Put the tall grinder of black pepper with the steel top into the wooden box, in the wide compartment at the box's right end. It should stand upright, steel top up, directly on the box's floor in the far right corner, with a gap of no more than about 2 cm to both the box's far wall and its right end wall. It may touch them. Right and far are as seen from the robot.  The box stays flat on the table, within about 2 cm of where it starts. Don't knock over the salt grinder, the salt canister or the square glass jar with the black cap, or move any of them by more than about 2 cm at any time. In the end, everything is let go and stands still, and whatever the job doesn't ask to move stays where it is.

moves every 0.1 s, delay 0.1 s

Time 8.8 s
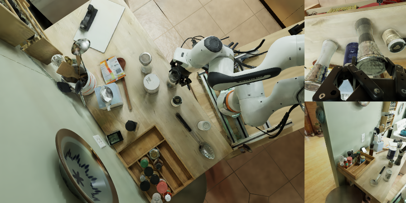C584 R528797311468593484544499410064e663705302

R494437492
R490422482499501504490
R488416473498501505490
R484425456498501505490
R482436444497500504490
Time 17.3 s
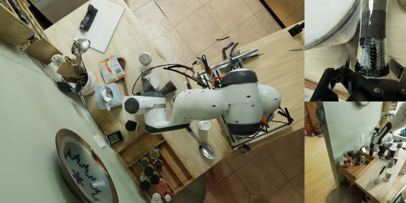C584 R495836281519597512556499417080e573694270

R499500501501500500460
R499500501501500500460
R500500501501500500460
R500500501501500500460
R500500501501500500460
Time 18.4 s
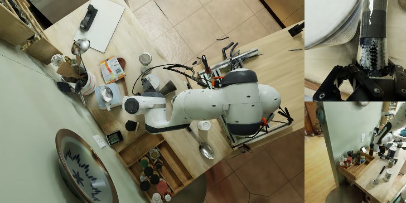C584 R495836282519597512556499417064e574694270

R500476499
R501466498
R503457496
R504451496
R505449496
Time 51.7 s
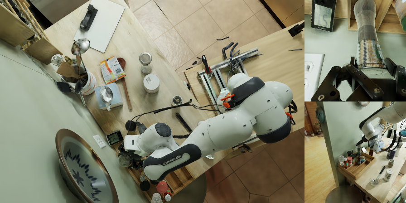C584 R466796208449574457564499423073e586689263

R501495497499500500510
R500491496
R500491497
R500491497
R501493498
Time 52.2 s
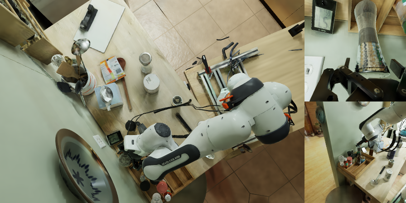C584 R466797208450575457564499423087e586690263

R501496499
R502499499
R502501500
R505498502
R508495504
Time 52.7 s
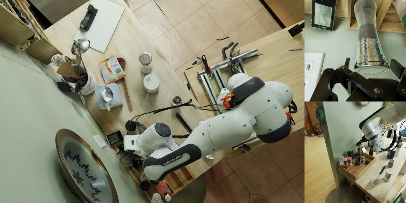C584 R465795208449574456564499423087e587689264

R511490508
R514486511
R517483514
R519481516
R521479519
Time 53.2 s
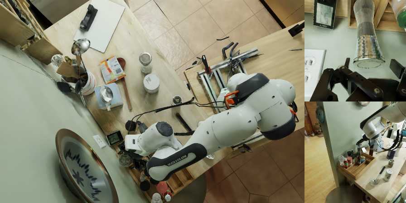C584 R468791209449574456564499423087e590688267

R523477520
R524476521
R524476522
R522480520
R519484517
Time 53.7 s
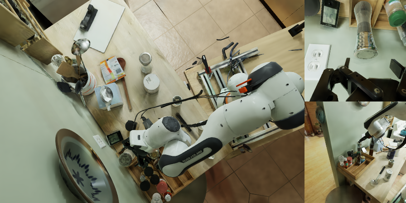C584 R473782214449574457564499423087e599685275

R514491511
R510497507
R507501504
R504503503
R503503503
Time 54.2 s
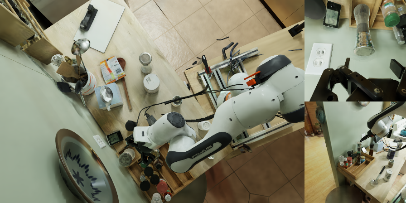C584 R477778217449574456564499423087e604684279

R502502503
R501501503
R501500502
hold
hold
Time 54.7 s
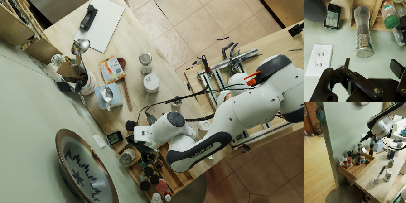C584 R477779218449574456564498423087e605684279

hold
hold
hold
hold
hold
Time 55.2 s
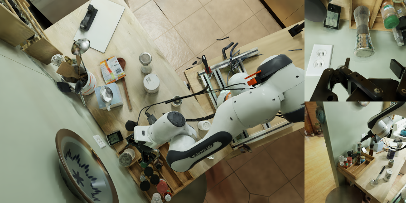C584 R478779218449574456564498423087e605684280

hold
hold
hold
hold
hold
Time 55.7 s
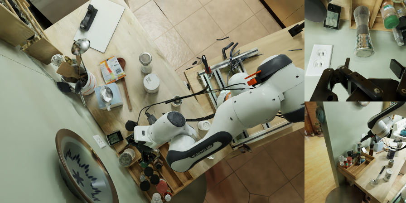C584 R478779218449574456564498423087e605684280

hold
hold
hold
hold
hold
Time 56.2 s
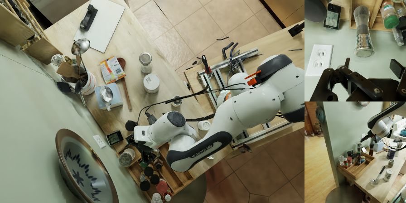C584 R478779218449574456564498423087e605684280

done
